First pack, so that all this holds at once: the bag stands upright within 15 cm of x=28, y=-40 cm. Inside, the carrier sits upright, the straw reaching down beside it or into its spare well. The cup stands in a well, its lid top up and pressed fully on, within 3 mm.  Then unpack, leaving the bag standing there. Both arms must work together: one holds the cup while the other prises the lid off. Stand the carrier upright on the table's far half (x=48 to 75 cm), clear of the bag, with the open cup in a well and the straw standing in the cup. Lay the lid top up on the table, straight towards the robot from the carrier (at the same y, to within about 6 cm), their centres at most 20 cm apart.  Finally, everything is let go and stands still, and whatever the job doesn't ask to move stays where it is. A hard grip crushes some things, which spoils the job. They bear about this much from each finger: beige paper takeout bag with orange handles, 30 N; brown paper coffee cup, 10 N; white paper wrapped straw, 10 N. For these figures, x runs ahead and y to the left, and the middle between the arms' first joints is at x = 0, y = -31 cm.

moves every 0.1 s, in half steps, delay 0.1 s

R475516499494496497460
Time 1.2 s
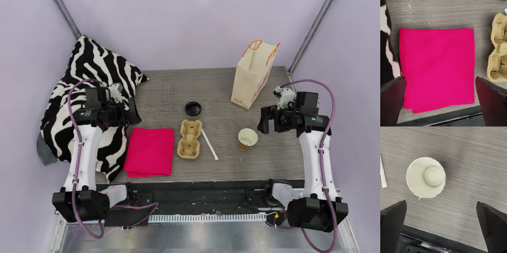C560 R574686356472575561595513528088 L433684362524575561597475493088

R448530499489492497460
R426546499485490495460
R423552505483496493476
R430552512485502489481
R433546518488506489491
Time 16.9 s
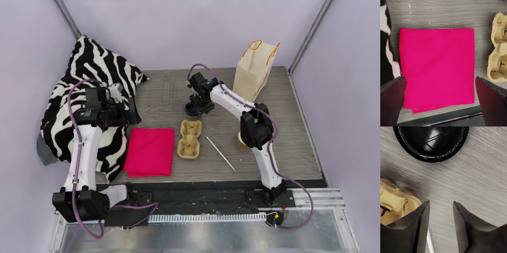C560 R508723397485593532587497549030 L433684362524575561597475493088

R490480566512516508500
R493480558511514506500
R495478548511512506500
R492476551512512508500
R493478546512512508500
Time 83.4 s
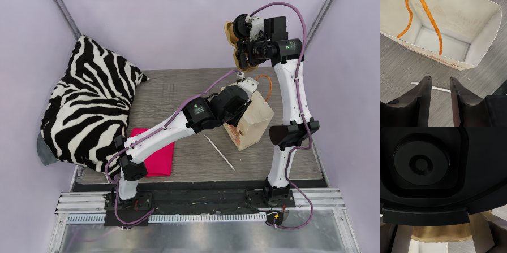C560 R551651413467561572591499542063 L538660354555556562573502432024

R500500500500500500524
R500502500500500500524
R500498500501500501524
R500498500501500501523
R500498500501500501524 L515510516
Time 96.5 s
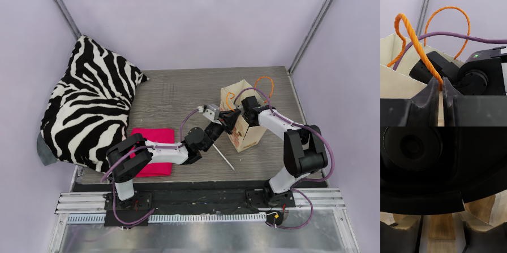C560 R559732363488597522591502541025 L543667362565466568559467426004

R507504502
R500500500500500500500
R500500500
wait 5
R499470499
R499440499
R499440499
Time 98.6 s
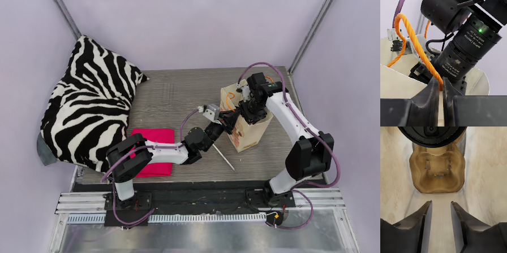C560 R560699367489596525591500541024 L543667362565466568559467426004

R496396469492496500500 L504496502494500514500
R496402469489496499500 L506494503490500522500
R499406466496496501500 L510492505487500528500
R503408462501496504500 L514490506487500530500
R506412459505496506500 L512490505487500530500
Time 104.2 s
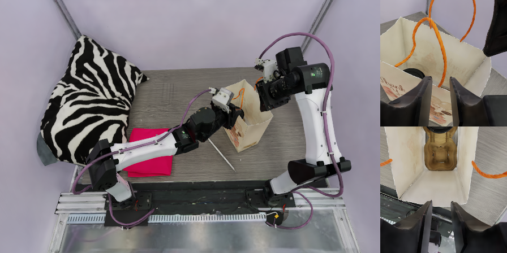C560 R563660360480588542591500543024 L539661358571505570569480431023

R452500462504496502500 L423536478491496517500
R433500444507496502500 L415540501488494522500
R447494453508500503500 L437552505486494523500
R453494457507508502500 L436562509484494528500
R450502462506510500500 L436570504483498529500
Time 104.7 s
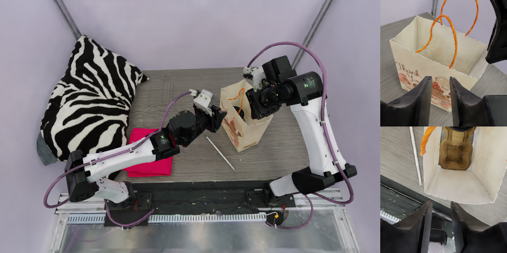C560 R553660352476587542587500550024 L524655354569505572571480433023

R437512457503510497500 L425572503481500533500
R451512466501510499500 L439564501483500526500
R456516475503514497500 L438558500483502526500
R454526479503516494500 L438564497483502529500
R440538476500512492500 L428566501480502532500
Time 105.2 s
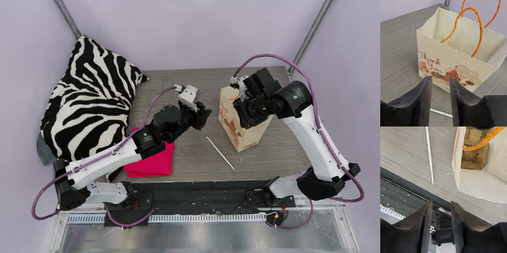C560 R542662344476588542586498552024 L511654355566513574575483436023

R451528482500510494500 L443560500483502526500
R460540504499514493500 L444554497483504526500
R461556519495514491500 L442550496483504526500
R452576524491510487500 L429546499482504527500
R458562519492506488500 L445536499485502522500
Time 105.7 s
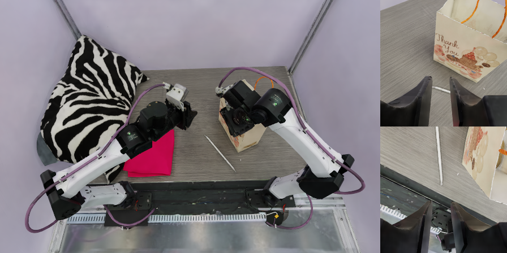C560 R533669341480590540585496552024 L498657356563524574577487438023

R459560526492504491500 L444526497485504519500
R464560532492502494500 L444528494483506520500
R463574539489500494500 L432532499483506523500
R469564531490498495500 L446532500483504520500
R470566535490496495500 L448532493483506520500
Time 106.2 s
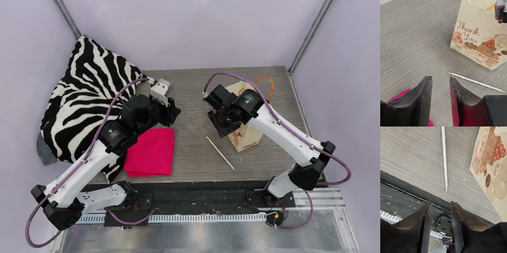C560 R525681345485593533585495553024 L483656358559532575580491441023

R468564539489494497500 L447532492482506519500
R465574545488494495500 L432532497481506520500
R473564535488494495500 L446530497484504518500
R473566535488494495500 L449526495484508518500
R474564537489494497500 L449530492481510517500
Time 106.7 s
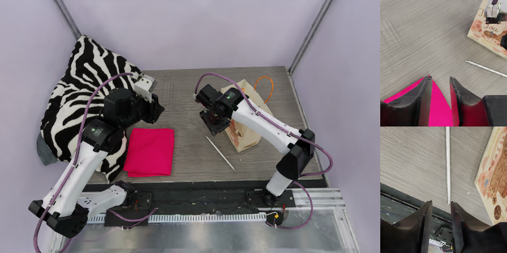C560 R520693352486596526583497555024 L469655359554539575583495444023

R471572545487494498500 L435528497479508519500
R477560537489496497500 L450530499481506515500
R475560538489496497500 L456534496479510516500
R475554541490496498500 L453538496477510516500
R472556550490496498500 L442534498475508517500
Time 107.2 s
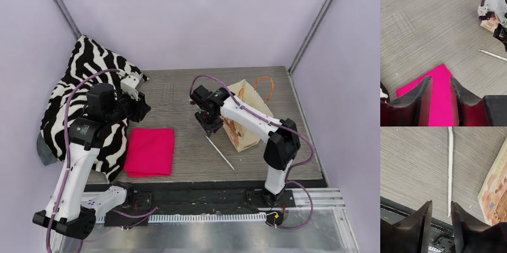C560 R516706358488598518582499557024 L457653359550545574583500445023

R479550543492498497500 L450532502478506514500
R485546535492498497500 L483534493480512507500
R492536526492496497500 L506538492481514503500
R493530528493496495500 L513536494483512499500
R496528525493496495500 L511532498486508499500
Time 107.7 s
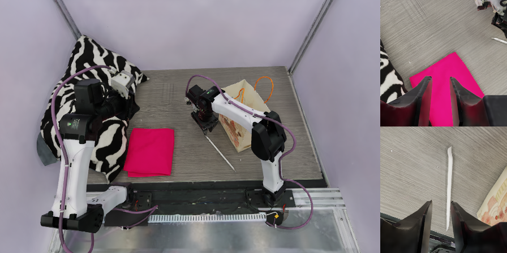C560 R512716365490599513581501558024 L448653359546551573583503445023

R499528517493498495500 L511530501486506499500
R502522511493498495500 L510530502486506499500
R501516510494498497500 L507528502486504499500
R498516513494498497500 L504522502490504498500
R499516511493498495500 L504514499493502498500
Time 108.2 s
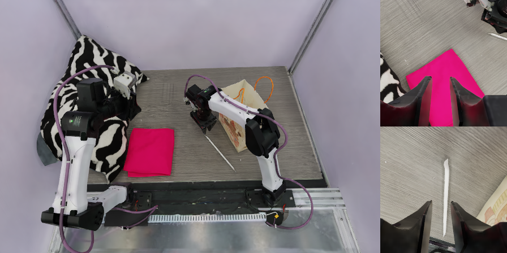C560 R512720369492599510580501559024 L449656359548554569582501443023

R501518510493498495500 L501506499
R504514504493500495500 L500506497
R507508499495500494500 L499504499
R506504497496500496500 L499504501
R506500497 L499504501
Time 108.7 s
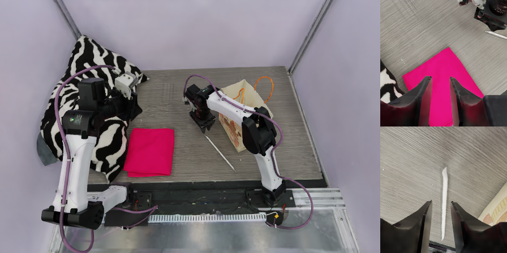C560 R511723371492599509580501560024 L449657359549555567581499441023

R507502496496500496500
R507502496496500496500
R507502496496500496500
R507502493496500496500
R507502493
R506500495
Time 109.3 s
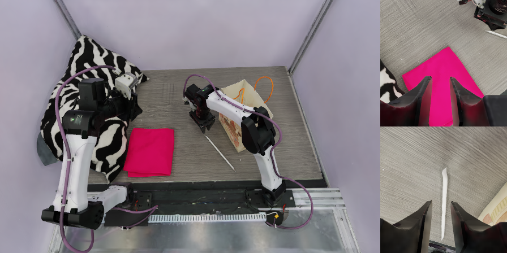C560 R511723371493599508580501560024 L449657359549556567581499442023

hold
hold
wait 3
R504526499494502497500
R510548496489504494500
R512558495488504492500
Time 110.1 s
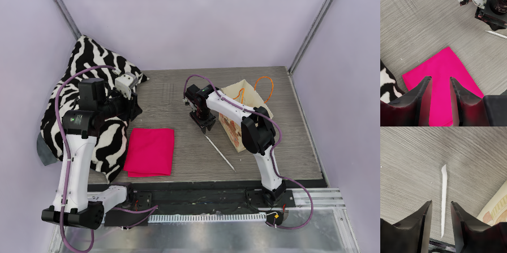C560 R512724370494600506580501560024 L449657359549556567581499442023

R510562493489504494500
R506552495493504495500
R502546493
R499542496
R499540496
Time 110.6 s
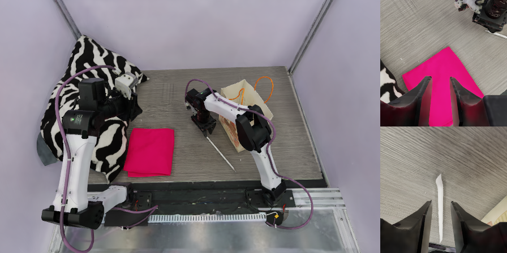C560 R514732369499600501581500559024 L449657359549556567581499442023

R499538499
R499532499499502501500
R500532497
R500532497
R500528494
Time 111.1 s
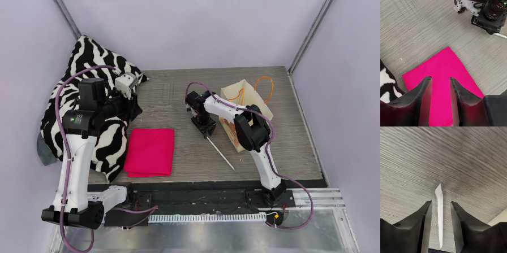C560 R514736370499600501581501559024 L449657359549556567581499442023

R500526494
R500522494
R500520494
R500518494
R500518494
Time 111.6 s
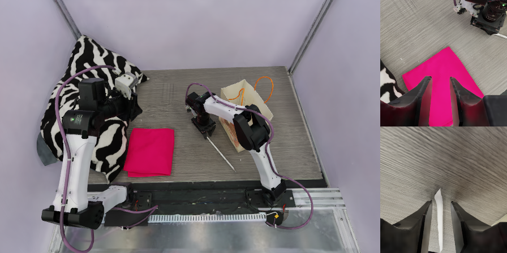C560 R514737370499600501581501559024 L449657359549556567581499442023

R502516493
R502516493
R500514494
R500508497
R497504500
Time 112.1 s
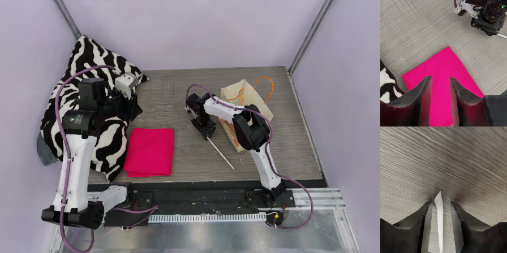C560 R515739369499600500581501559024 L449657359549556567581499442023

R497504500
R497504500
R497504500
R497504500
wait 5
R497504500500502500494
R497504500500502500494
R497504500500502500488
R496502498500500500489
R494502497499500501491
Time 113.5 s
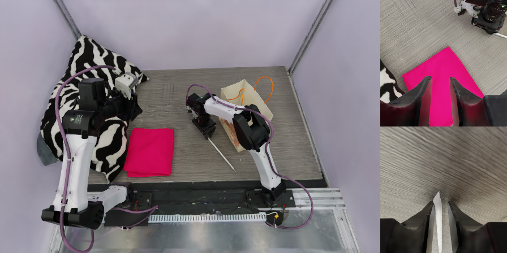C560 R515739370500600500581500558014 L449657359549556567581499442023

R493502495
R492502494
R492502494
R490504495
R490502495
R492502494
R493502495
R493502495
R493502495
R493502495
R493502495
R493502495
R493502495
R493502495
R493502495
R493502495
R493502495
R493478495
R493452495
R494408487508504503500
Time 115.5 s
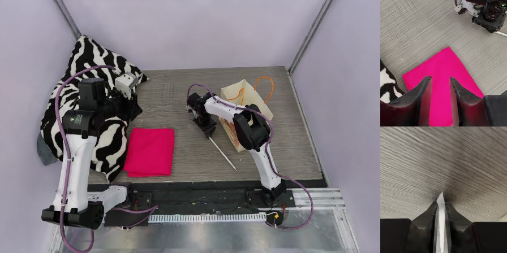C560 R516739370499600500582500558008 L449657359549556567581499442023

R501366483523506501500
R514330471534508502500
R521342478532506503500
R532334476537508502500
R545344475538510503500
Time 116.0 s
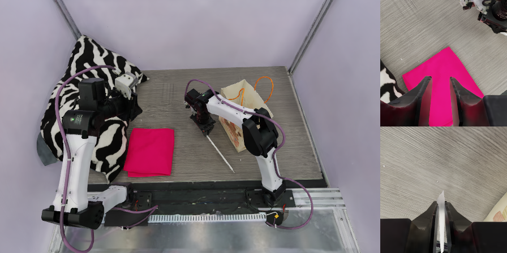C560 R511722366492599509582501557008 L449657359549556567581499442023

R556346466540510502500
R561330461544510506500
R551360476537508505500
R555362477536510508500
R564370475536510508500
